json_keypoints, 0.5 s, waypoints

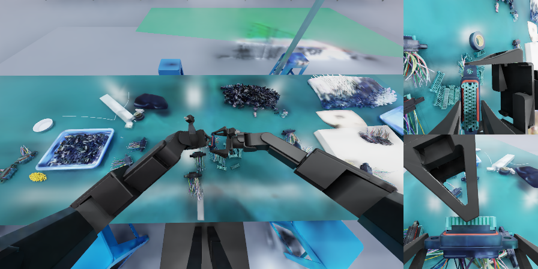R 459 -32 139, 12 96 -24, 99 -12 1, 93. L 459 -2 164, 36 -66 -65, -10 -73 68, 22. Base. Camera 219 25 628, 50 0 -87, 0 -100 0
{"right": {"points": [444.6, -147.7, 168.4, 403.0, -25.5, 138.4, 514.9, -39.1, 139.8]}, "left": {"points": [415.3, 77.6, 242.9, 456.8, -17.4, 178.8, 461.0, 13.3, 149.9]}, "base": [0.0, 0.0, 0.000]}

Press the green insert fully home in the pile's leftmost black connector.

{"right": {"points": [445.2, -150.2, 166.6, 424.8, -30.5, 136.2, 495.6, -39.5, 137.0]}, "left": {"points": [415.9, 77.7, 244.0, 457.6, -17.9, 180.8, 462.0, 14.0, 150.7]}}
